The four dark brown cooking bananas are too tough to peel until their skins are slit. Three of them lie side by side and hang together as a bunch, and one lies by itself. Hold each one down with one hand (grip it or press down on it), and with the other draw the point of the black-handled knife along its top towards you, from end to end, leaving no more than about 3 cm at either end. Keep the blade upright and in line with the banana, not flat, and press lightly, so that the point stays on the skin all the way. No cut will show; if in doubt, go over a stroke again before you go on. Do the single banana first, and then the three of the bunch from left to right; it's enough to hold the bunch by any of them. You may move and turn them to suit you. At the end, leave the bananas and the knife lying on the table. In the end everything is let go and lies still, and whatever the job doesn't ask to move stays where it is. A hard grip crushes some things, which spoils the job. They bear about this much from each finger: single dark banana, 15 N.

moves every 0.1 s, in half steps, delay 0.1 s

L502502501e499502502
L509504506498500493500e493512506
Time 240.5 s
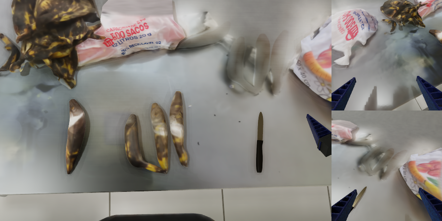C573 R609678303467557576591498541104e627649187 L405680268529557577594499465104e408641155

L521510513497502486500e489524513
L531514519497504481500e481534521
L542518523496504477500e478542528
L552520527494506472500e475550535
L562520529490510470500e470556548
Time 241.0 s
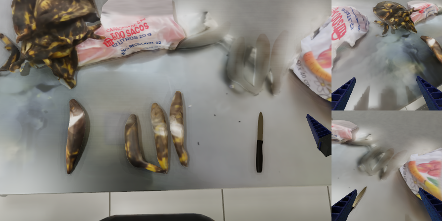C573 R609678303467557576591498541104e627649187 L414684273541554574591480463104e403649161

L570520534487512469500e468558560
L579518535485514468500e468558569
L583518535481516471500e469554578
L586516532477516476500e472550588
L589512531474518479500e474544597
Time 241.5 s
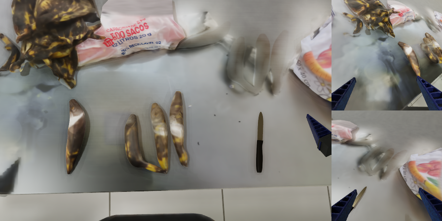C573 R609678303467557576591498541104e627649187 L433689281563551559577451460104e396662178

L586510528472520485500e477534603
L579508523471518493500e481524607
L572508520470516499500e486514606
L564506517471516503500e490502608
L552506516470512510500e493492605
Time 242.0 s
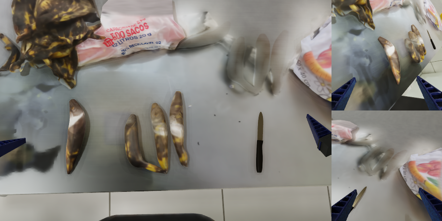C573 R609678303467557576591498541104e627649187 L453692286573560533568435466104e392668204

L539504515472508517500e497482600
L528502517477504521500e502474593
L517498517480500524500e504470583
L508496518482496525500e507464576
L499494519486494525500e507462565
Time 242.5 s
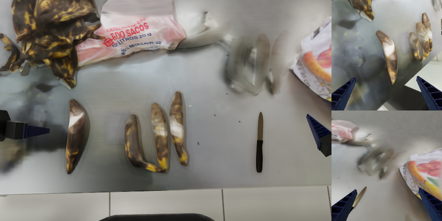C573 R609678303467557576591498541104e627649187 L459692290561578517579442480104e392662226

L493494519488492525500e508462555
L489490517490490524500e509464549
L487488516495490519500e507468537
L486490514496492516500e506472528
L487494510496494511500e505478521
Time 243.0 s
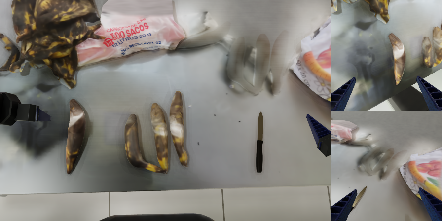C573 R609678303467557576591498541104e627649187 L457690294544589514590457491104e394655237

L493496508497496507500e504486512
L496498505e502494505
hold
hold
hold
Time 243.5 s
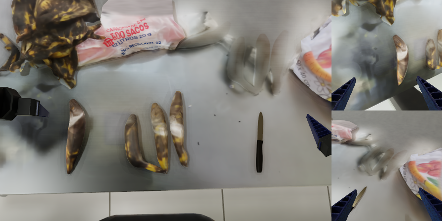C573 R609678303467557576591498541104e627649187 L456690295541590514591460493104e394652239

hold
R496502500e501500503
R485506500495498502500e503500508
R468514498491498507500e507500516
R456518498486498509500e508502523
R445526493481496510500e510500530
R435528491479496509500e512498535
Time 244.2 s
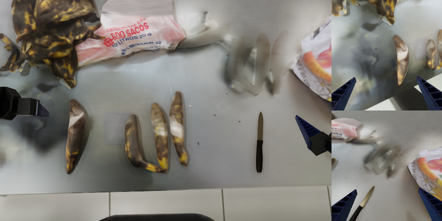C573 R601682302463562569590508542104e629649192 L456690295541590514591460493104e394652239

R430532485476498508500e512498539
R428532480472498506500e512496546
R432534475471498503500e511492549
R438534471470502501500e511490549
R447534466468504498500e509486549
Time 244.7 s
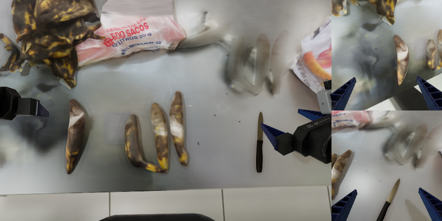C573 R584690296460575552590523536104e631647202 L456690295541590514591460493104e394652239

R455532463471506493500e506484550
R467530463472510489500e505480547
R476526463473512487500e504478545
R491522464476516484500e503476542
R501518466481518482500e501476537
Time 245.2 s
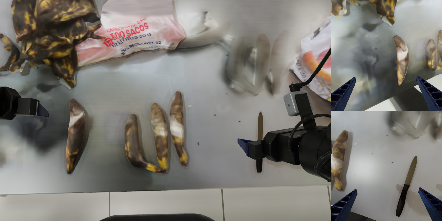C573 R577698287473590535596522519104e633642214 L456690295541590514591460493104e394652239

R508516469486518481500e500474532
R513512473488518480500e499474530
R518508477490518481500e498476527
R518502481494516483500e497478523
R519500484496516483500e498480516
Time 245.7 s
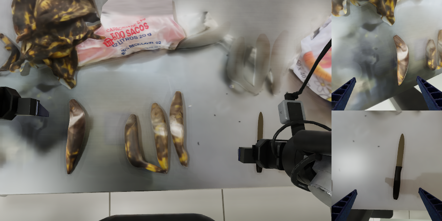C573 R581700281494596528600507499104e632636221 L456690295541590514591460493104e394652239

R518500488499512487500e497482512
R514500493499508491500e500488506
R509500495498506495500e499494504
Re499496502
hold
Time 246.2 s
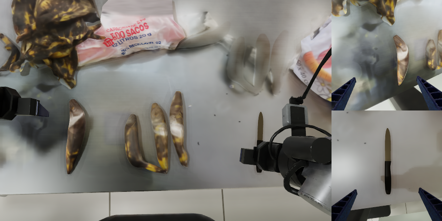C573 R584700279502596527600500492104e632633223 L456690295541590514591460493104e394652240

hold
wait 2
L504500500e502500501
L513504499496500499500e504500510
L528508500490502498500e515498523
L543510500486502497500e522496537
